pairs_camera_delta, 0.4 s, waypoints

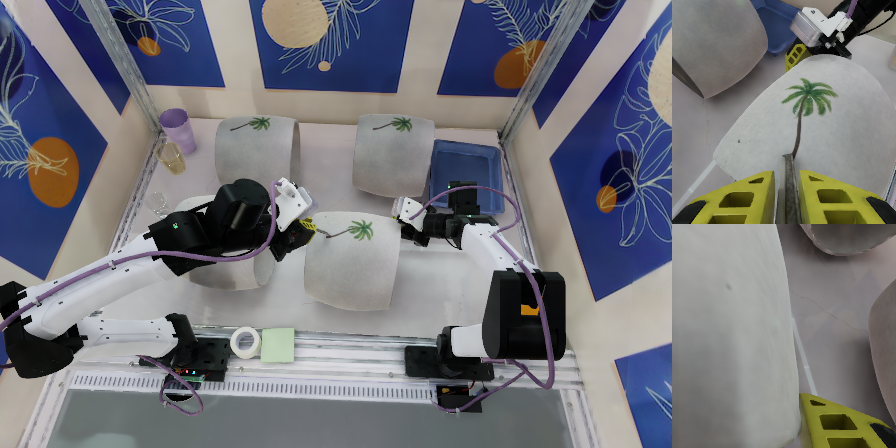R 145 -2 927, -74 -5 67, 28 -93 24, 11. L -52 2 730, 71 -9 70, 52 74 -43, 10. Camera 930, 1 -51 -86

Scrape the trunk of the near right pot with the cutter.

R: position x=+0 y=+0 z=+0 grip=-11 | L: position x=-7 y=+11 z=+3 rotation rx=-0.7 ry=+0.6 rz=+0.8 grip=-10
